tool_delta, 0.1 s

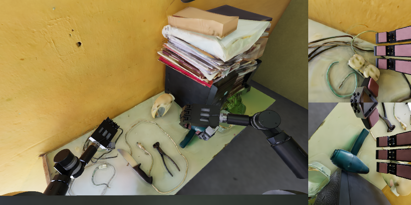R 215 711 433, -60 67 -44, -38 25 89, 47, tips -24 92 160, -29 137 165, -33 161 143, -31 181 117. L -314 879 482, 49 84 25, 39 5 -92, 43, tips -23 -99 155, -29 -144 159, -36 -162 133, -35 -181 107. Base. Camera 901, 0 74 67, 100 0 0

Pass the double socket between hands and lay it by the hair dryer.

R500500500500500500499t501500500i500500500m500500500r500500500 L490499494500500500511t500500500i506491507m505487509r505487508 B500500500
